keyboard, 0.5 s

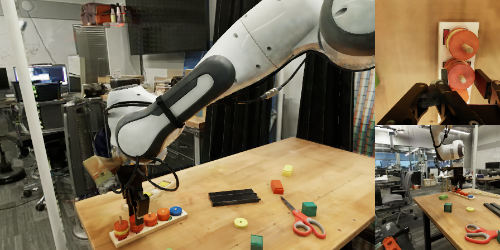R -145 399 587, -1 100 3, -56 -3 83, 36. Camera 447, -1 25 97, 100 2 0

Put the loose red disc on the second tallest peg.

> x35
